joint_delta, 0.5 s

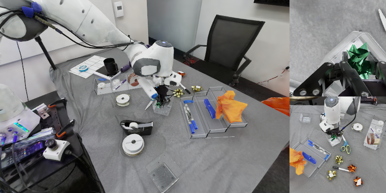R joints -31 49 6 -87 -6 136 -13, 628 -306 48, -2 2 -100, 21 98 1, 38. Camera 263 -724 617, 40 62 -67, 81 -58 -6

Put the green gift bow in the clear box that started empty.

R504499496499494511506528
